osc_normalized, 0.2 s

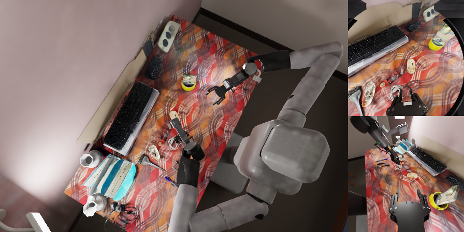R 328 -180 197, 41 74 -53, 87 -49 -1, 62. L 398 80 120, 40 -23 -89, -50 -87 0, 25. Camera 369 198 1252, 9 -17 -98, -88 -47 0

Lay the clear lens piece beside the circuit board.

[0.000, 0.000, 0.000, 0.000, 0.000, 0.000, -0.78, -0.040, 0.016, 0.026, -0.024, -0.047, 0.024, 0.30]
